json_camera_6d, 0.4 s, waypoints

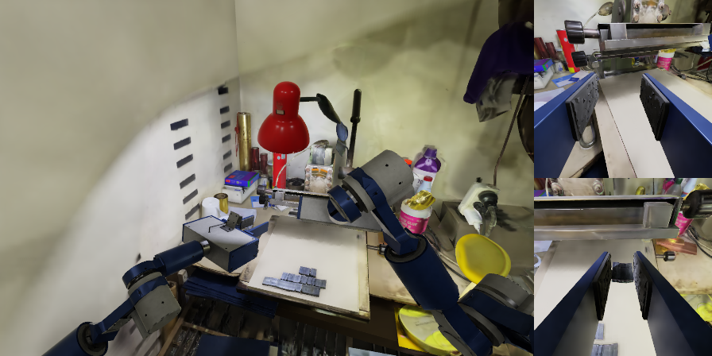R 173 102 624, 23 22 95, 96 11 -26, 20. L -26 120 659, 61 -13 78, 79 26 -56, 40. Base. Camera 608, 0 -91 -41
{"right": {"position": [0.173, 0.102, 0.624], "rotation": [0.161, -0.969, 0.188, 0.959, 0.108, -0.263], "gripper": 0.020}, "left": {"position": [-0.026, 0.120, 0.659], "rotation": [0.126, -0.958, -0.259, 0.786, 0.255, -0.563], "gripper": 0.040}, "base": [0.000, 0.000, 0.000]}

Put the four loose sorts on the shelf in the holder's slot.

{"right": {"position": [0.178, 0.063, 0.641], "rotation": [0.176, -0.953, 0.246, 0.960, 0.110, -0.259], "gripper": 0.018}, "left": {"position": [-0.026, 0.120, 0.659], "rotation": [0.125, -0.957, -0.261, 0.786, 0.256, -0.563], "gripper": 0.040}, "base": [0.000, 0.000, 0.000]}
